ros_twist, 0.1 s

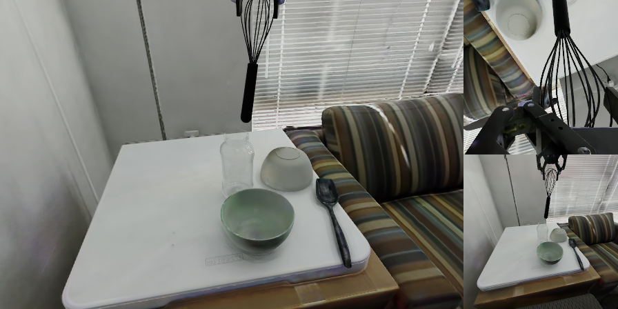R 713 37 416, 23 -26 -94, 85 52 7, 70. Camera 311 470 448, 65 -56 -51, -67 -74 -4

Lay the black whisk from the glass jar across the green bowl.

twist: {linear: {x: -0.083, y: -0.037, z: -0.014}, angular: {x: 0.54, y: -0.10, z: -0.06}}
gripper: {position: 0.030}
